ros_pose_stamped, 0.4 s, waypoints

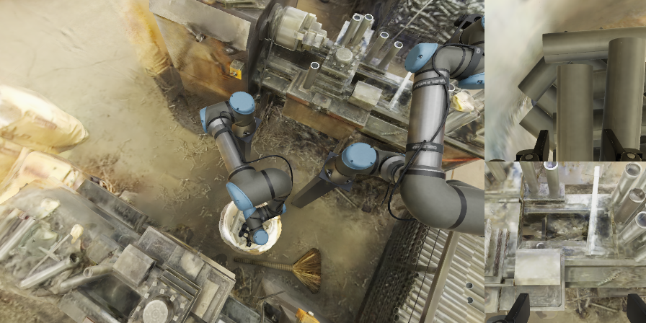R 370 -339 1333, 46 -1 -89, -1 -100 1, 88. L -467 -23 535, 2 20 -98, 100 5 3, 52. Camera -538 -6 2007, 30 16 -94, 47 -88 0
right_pose: {position: {x: 0.3696, y: -0.3392, z: 1.3327}, orientation: {x: 0.971, y: -0.005, z: 0.239, w: 0.004}}
right_gripper: {position: 0.0876}
left_pose: {position: {x: -0.4666, y: -0.0229, z: 0.5350}, orientation: {x: -0.686, y: -0.721, z: -0.080, w: 0.059}}
left_gripper: {position: 0.0520}

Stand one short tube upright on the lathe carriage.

left_pose: {position: {x: -0.4652, y: -0.0129, z: 0.4863}, orientation: {x: -0.690, y: -0.718, z: -0.076, w: 0.056}}
left_gripper: {position: 0.0522}
